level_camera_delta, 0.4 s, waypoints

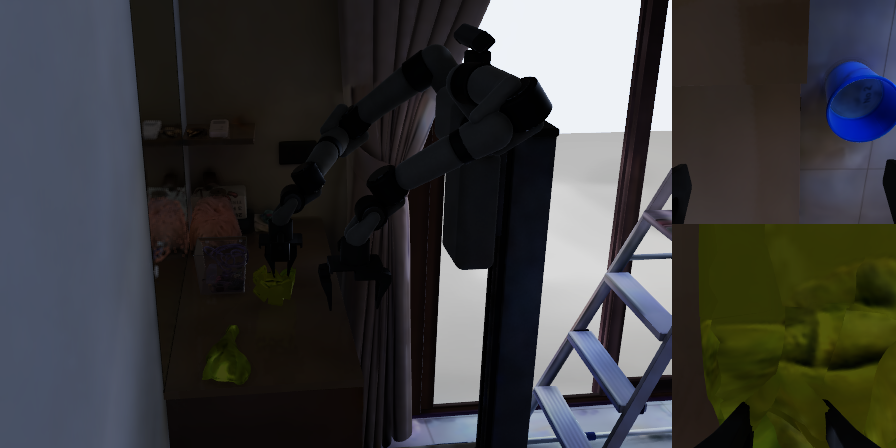R -131 752 1717, -1 100 0, -100 -1 -5, 28. L 35 674 1392, -2 100 -2, 99 2 12, 89. Camera 836, 0 34 94, 100 0 0

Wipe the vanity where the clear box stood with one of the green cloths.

R505538451501500498497 L500500500500500500500
